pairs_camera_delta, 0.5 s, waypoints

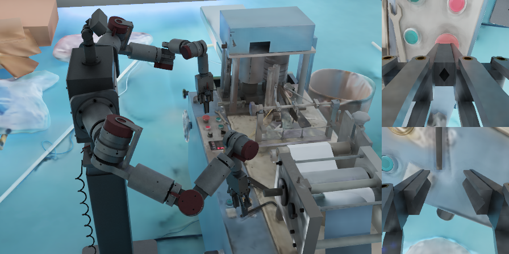R 190 313 1689, 16 78 60, 52 45 -72, 41. L 78 -87 2245, 8 82 57, -94 25 -23, 0. Camera 1267, 0 -83 -56

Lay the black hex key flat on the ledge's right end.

R: position x=+30 y=-2 z=+34 rotation rx=+0.7 ry=+1.2 rz=+3.7 grip=-1 | L: position x=+0 y=+0 z=+0 rotation rx=-0.2 ry=-0.6 rz=-0.6
